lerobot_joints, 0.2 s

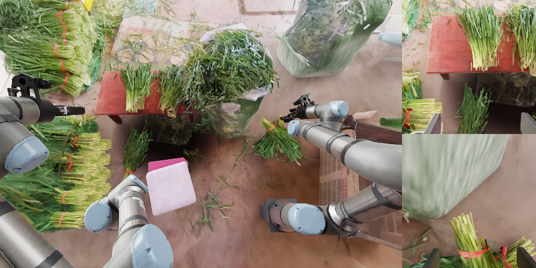R joints -95 -111 -122 -17 111 -39, 567 -511 296, 35 33 -87, 63 -78 -4, 88. L joints -44 -53 -110 -85 69 42, 378 493 671, 50 1 -87, 0 -100 0, 88. Camera 71 9 1229, 36 0 -93, 1 -100 0
{"right_j1.pos": -94.6, "right_j2.pos": -110.9, "right_j3.pos": -121.7, "right_j4.pos": -16.8, "right_j5.pos": 111.0, "right_j6.pos": -39.3, "right_grip.pos": 100, "left_j1.pos": -43.6, "left_j2.pos": -53.2, "left_j3.pos": -109.7, "left_j4.pos": -85.2, "left_j5.pos": 69.1, "left_j6.pos": 41.8, "left_grip.pos": 100}

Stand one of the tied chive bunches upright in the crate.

{"right_j1.pos": -100.0, "right_j2.pos": -125.5, "right_j3.pos": -124.5, "right_j4.pos": -1.4, "right_j5.pos": 118.1, "right_j6.pos": -52.8, "right_grip.pos": 100, "left_j1.pos": -43.6, "left_j2.pos": -53.2, "left_j3.pos": -109.7, "left_j4.pos": -85.2, "left_j5.pos": 69.1, "left_j6.pos": 41.8, "left_grip.pos": 100}
